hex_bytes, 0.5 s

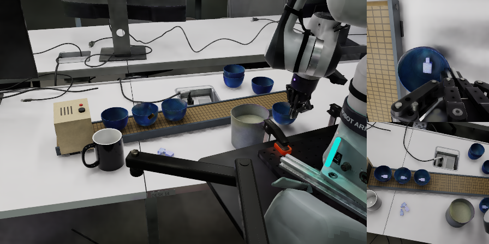R 352 594 971, -6 98 17, 30 17 -94, 4. Camera 667, 0 54 84, 100 0 0

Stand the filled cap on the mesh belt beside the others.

60B5866A3800800800FF6
